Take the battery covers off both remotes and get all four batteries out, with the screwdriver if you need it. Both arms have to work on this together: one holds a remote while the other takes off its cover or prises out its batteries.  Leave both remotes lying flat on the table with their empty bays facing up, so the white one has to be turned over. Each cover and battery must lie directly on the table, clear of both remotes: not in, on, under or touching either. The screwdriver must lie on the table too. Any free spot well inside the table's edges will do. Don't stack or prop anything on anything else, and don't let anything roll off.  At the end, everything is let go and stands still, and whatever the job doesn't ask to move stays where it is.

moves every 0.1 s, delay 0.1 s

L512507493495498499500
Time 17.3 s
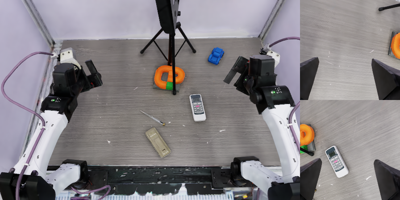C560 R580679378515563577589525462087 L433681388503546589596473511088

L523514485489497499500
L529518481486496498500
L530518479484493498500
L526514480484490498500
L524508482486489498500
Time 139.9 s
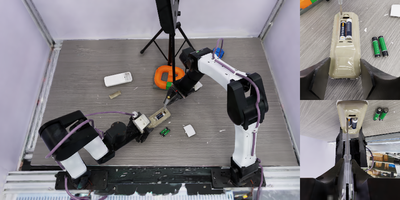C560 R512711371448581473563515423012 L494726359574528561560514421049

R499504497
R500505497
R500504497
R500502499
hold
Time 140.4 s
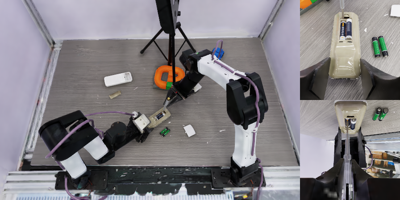C560 R512712370447580472563515424012 L494726359574528561560514421049

hold
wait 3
R501502499
R501505499
R501507500
R500504501
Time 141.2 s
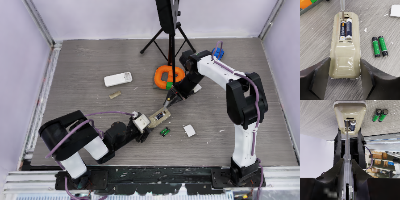C560 R512713370447580472563515423012 L494726359574528561560514421049

R500502501
hold
hold
hold
R500506500
R500510501500499500490
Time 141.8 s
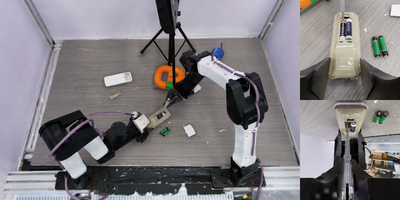C560 R512714370447580473563515424012 L494726359574528561560514421049

R500509501
R499507502
R504506504498499502490
R508506507496499504490
R510507509494499505490
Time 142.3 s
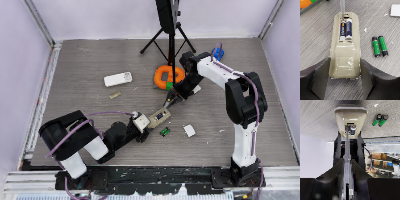C560 R513715370445578471563517424012 L494726359574528561560514421049

R511506510494499504490
R511505510497498502490
R511506510498498501490
R511506510499498500490
R512507511499498500490
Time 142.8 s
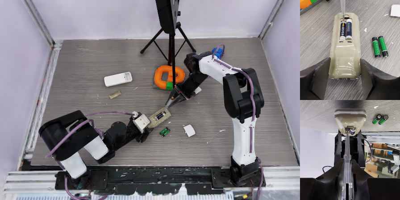C560 R514717372439571465562516423012 L494726359574528561560514421049

R512507511
R511506510
R510506509502500497490
R510505508502500496490
R509505508502500496490
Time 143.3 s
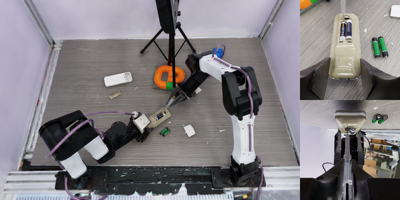C560 R515717373437568462563516424012 L494725359574528561560514421049

R509506508502500496490
R509506508502500495490
R508506507502500495490
R507505506502500496490
R505504504502500497490 L499502499
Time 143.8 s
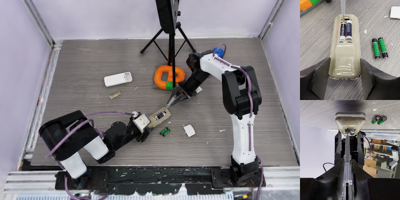C560 R517717374438569463563515424012 L494725359574527562560514421049

R502502502 L499502499
L499502499
R497500498 L498502499
R496500497 L498502499
R496500497 L498502499
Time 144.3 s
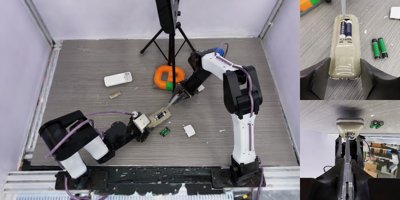C560 R518718375440571464563515424013 L494725359574527562560514421049

R496500497 L499502499
R497500497 L499502499
R497500498 L499502499
R498500498 L499502499
R498500498 L499502499
R498499499 L499502499
R498499499 L499502499
R499499499
R499499499
R499499499
R499499499
R499499499
R499499499
hold
R502494500
R504489501
R508481502
R511473503
R516467500504500495490
R523465496508501490490
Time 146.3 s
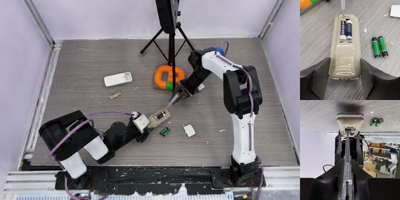C560 R519715376440572464564515424012 L494726359574528561560514421049

R528466490512501484490
R530463488517502481490
R532469485517503478490
R532479484516504476490
R532488485515504475490
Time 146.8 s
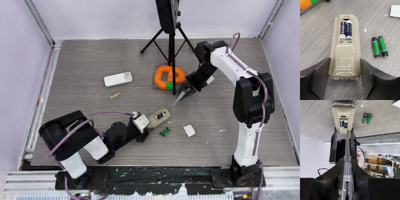C560 R528705373454586479566517426012 L494726359574528561560514421049

R531493485516504474490
R530495487517503475490
R531495490519504475490
R531496494521504475490
R531498495522504475490
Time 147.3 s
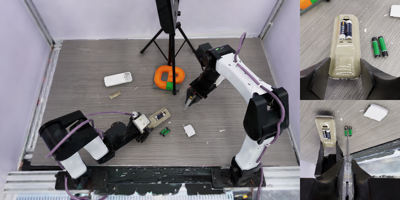C560 R536704366480598494569510428012 L494726359574528561560514421049

R531500497522504476490
R532501498522505476490
R533503501523505476490
R533504502524505476490
R534505503525505476490
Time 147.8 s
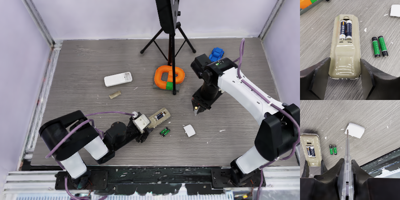C560 R545707360506599512572505430012 L494726359574528561560514421049

R534505504525505476490
R535506506526506476490
R535507507526506476490
R536508508527506476490
R536508509527505477490
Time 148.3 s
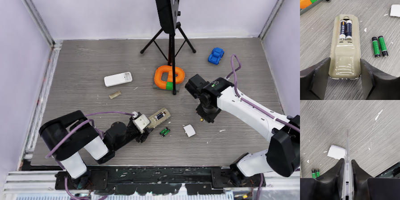C560 R555714355531590531572499431012 L494726359574528561560514421049

R536508510528505477490
R535508510529505477490
R535510511529504477490
R535512511529504478490
R535515512529504478490
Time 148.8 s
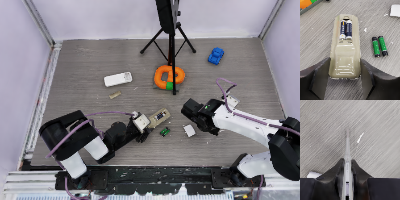C560 R566723352553570548571494430012 L494726359574528561560514421049

R533519513529503478490
R522510514525501484490
R512507516521500491490
R503507517517500498490
R501504515514500498490
